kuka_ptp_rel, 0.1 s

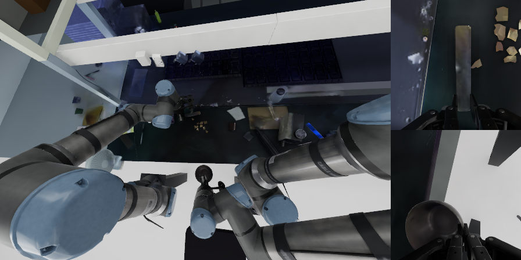R joints 31 -64 -152 -58 76 196, 60 -24 56, 24 6 -97, -94 -25 -25, 5. L joints -95 -103 -124 -44 90 74, 452 133 37, 0 0 -100, -98 -19 0, 21. Camera 153 -86 782, 26 17 -95, 5 -98 -17

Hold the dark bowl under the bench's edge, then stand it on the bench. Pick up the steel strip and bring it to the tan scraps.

R: PTP_REL {A1 -0.09, A2 -4.30, A3 -1.15, A4 5.29, A5 0.03, A6 -0.19}
R: GRIP(0.3)
L: PTP_REL {A1 0.00, A2 -0.14, A3 -0.05, A4 0.16, A5 0.01, A6 -0.17}
L: GRIP(13.6)
